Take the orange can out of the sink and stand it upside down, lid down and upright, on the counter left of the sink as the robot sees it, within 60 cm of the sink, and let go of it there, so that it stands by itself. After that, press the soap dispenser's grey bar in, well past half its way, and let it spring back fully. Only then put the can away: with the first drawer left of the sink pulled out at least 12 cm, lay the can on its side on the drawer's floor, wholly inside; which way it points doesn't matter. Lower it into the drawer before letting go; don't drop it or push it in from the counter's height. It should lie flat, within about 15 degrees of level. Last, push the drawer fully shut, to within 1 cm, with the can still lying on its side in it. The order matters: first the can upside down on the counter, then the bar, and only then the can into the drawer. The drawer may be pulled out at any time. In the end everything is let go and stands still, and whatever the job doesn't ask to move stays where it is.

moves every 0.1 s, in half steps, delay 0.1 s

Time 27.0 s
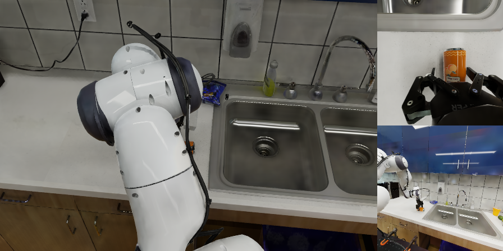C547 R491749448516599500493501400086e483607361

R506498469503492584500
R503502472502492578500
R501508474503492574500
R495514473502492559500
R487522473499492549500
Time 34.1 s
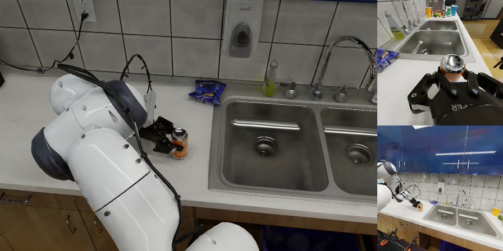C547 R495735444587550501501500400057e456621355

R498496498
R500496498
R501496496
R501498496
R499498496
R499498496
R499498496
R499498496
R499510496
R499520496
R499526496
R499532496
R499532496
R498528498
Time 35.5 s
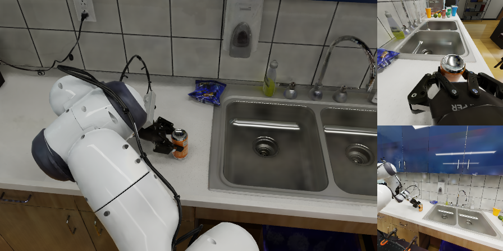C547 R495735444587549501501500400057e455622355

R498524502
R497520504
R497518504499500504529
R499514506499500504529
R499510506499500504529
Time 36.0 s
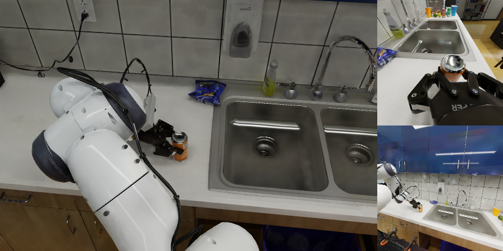C547 R495737444587549501501500400061e455623356

R499508506499502504522
R499508504499502504512
R500508500
R498508498
R499506496
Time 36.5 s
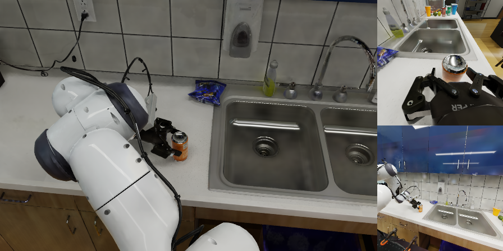C547 R495738445587550500500501400086e456624357

R496502497
hold
hold
hold
hold
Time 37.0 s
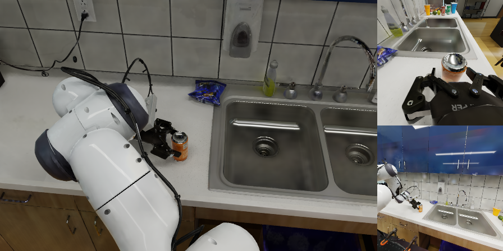C547 R495739445586551500500501400086e456624356

R484476499
R466456498
R440422497
R420394494
R442368516505500505492
R474356540514500513492
R526354568520500522485
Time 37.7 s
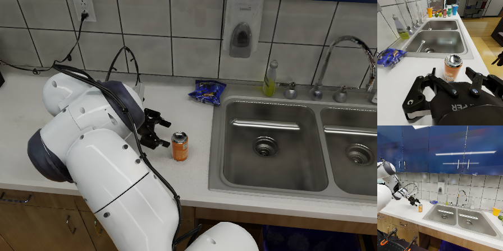C547 R484727448585552503501503400081e456619354

R568354585526500525491
R594372598533498532482
R608388599536496535489
R617416596543494542479
R617434594548494547488
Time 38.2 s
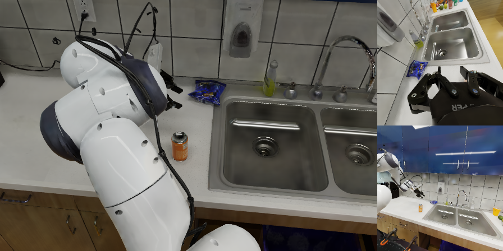C547 R495703469574565514498524403057e467606354

R618458588554494550478
R617476582557496553488
R612494575559498555478
R607508570559498555488
R601514569559498557479
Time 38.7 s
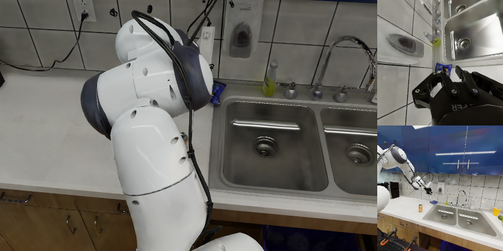C547 R520695492550575544490555417030e485600357

R596518574558498559488
R589524579555498557480
R585524582553498554489
R564520575543496542487
R545514567535496531500
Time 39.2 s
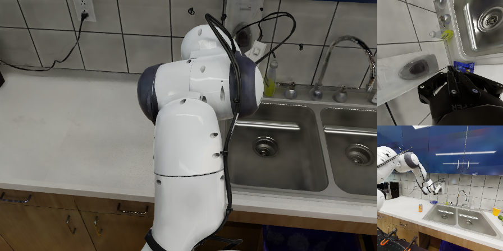C547 R542696504525567570466574441003e506606364

R516510548521496518500
R490506535513494508500
R473504524506494503500
R471504515502494500500
R476506508
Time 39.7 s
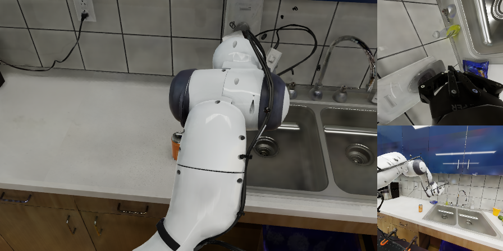C547 R548697511518560578458576450000e518613367

R483508505
R487510502
R492508501
R496506499
hold
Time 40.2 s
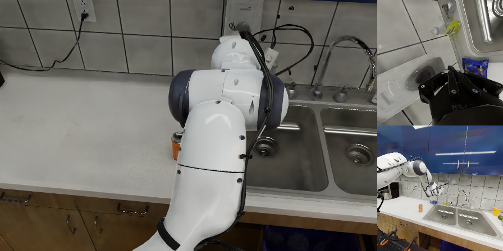C547 R546698512516561578459576450000e518614367

hold
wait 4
R503498519
R505498540
R507500554
R510504557
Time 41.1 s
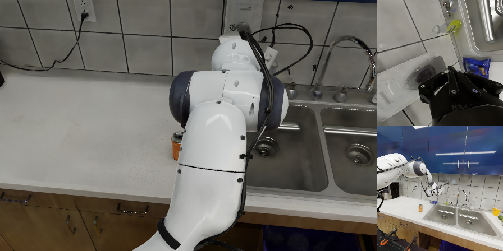C547 R545697514516560578460577450000e518616368

R513506549
R515506541
R514506537
R511504526
R510504524
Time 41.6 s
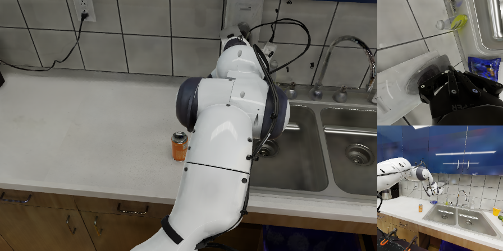C547 R546697521516560579460577450000e521622370

R510504522
R509504520
R510502526
R509502530
R509502530
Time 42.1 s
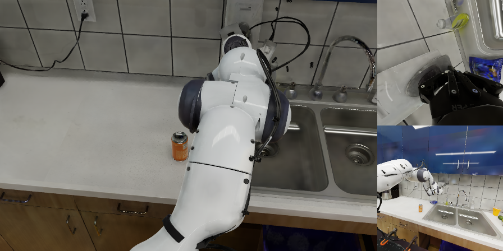C547 R546697523516560578459576449000e522624371

R510502526
R508502522
R509502520
R509500518
R507500516
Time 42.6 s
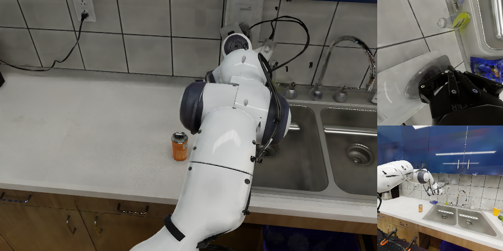C547 R546698525516560578460576449000e522626371

R507498516
R508498514
R508498514
R508498514
R508498514
R508498514
R508498514
R508498514
R508498514
R504498489
R501498462
R492498421498500498500
R480498385495500495500
R444496360484496487500
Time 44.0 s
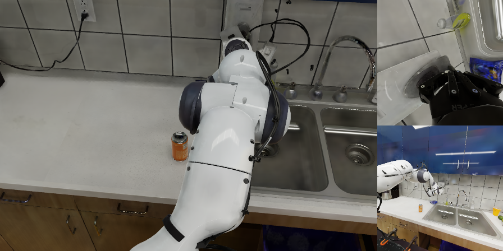C547 R546699521516558580463578450000e518622370

R412494344473492479500
R381492338463488469500
R363492333458486464500
R360496330456486460500
R366502330455486457500
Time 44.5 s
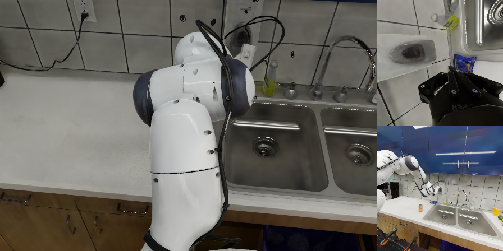C547 R524699502521566572487575435000e497606363

R376504329453486455500
R382506332453484455500
R387506337455482455500
R391506340457480456500
R397510341458476454500
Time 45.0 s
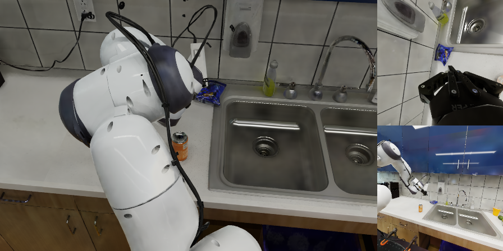C547 R498701482532574560515558420000e475595349

R399514341460472454500
R404520343460466454500
R408526343461462456500
R417534343461458458500
R421540341462454461500
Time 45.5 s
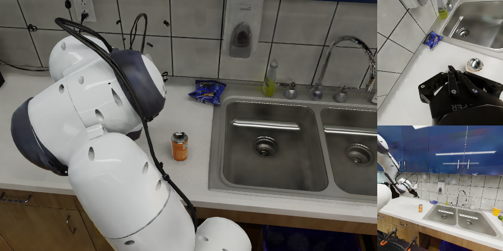C547 R473706458542575550547529417000e465589335

R425548342462450463500
R429552343464446465500
R435558344463442467500
R441562345465438467500
R446564346465436469500
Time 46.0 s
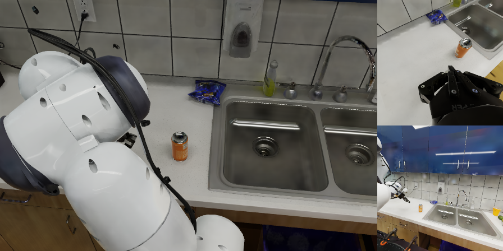C547 R454720432542577548577498436000e461587327

R448564348465436469500
R449572355468438472500
R450580363472440475500
R464604384481448480500
R477628404490456486500
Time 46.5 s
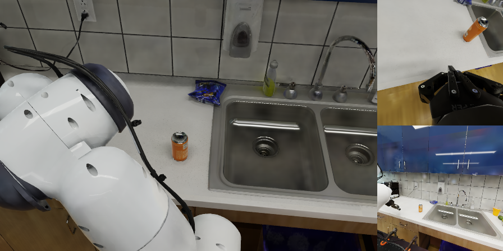C547 R440735406536580548593473475000e456590323

R500646435503472492500
R514656456512486500500
R516632479516494503500
R513604498515498505500
R506560511513500504500
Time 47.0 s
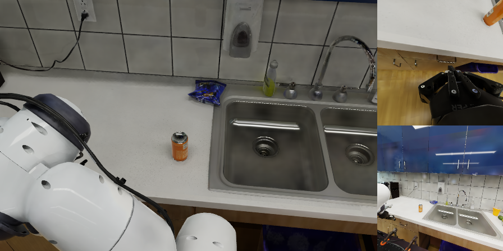C547 R439760392531578554594468492000e441604321

R501526516509500506500
R499502516507500505500
R501490514505502505500
R504488511505502505500
R507488507503502505500
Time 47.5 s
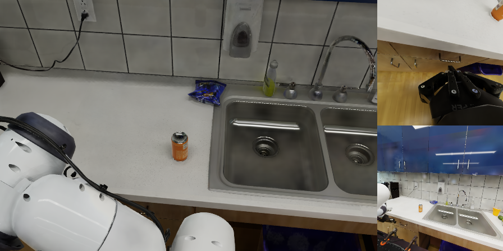C547 R438767393530577557595469492000e435612320

R508490503
R506492499
R503494496
R503496494
R503496492
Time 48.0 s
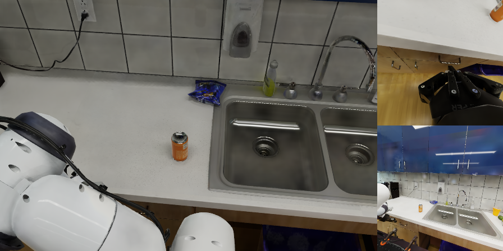C547 R439766395529576558595471491000e435612320

R503496494
R503496496
R502494498
R500494500
R500496500
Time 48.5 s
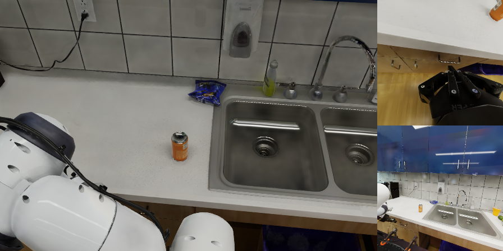C547 R439766394529577557595471491000e435612320

hold
hold
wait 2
R508516522
R517532542
R525554563
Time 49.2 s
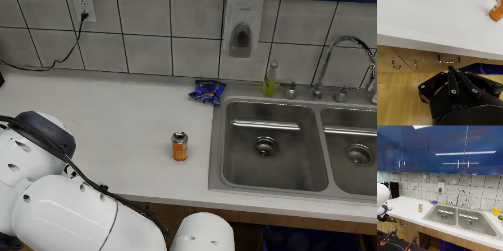C547 R439765394529577557595471491000e436612321

R530576581
R527592578
R522600571
R510598555
R500592543
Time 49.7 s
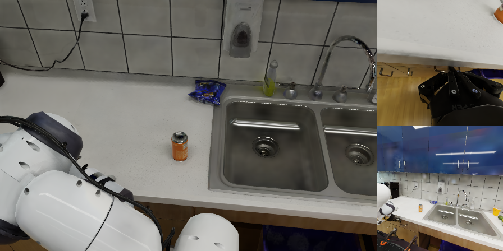C547 R446772405531576558595470490000e435620328

R491572527
R487556516
R486542508
R489534504
R491530503
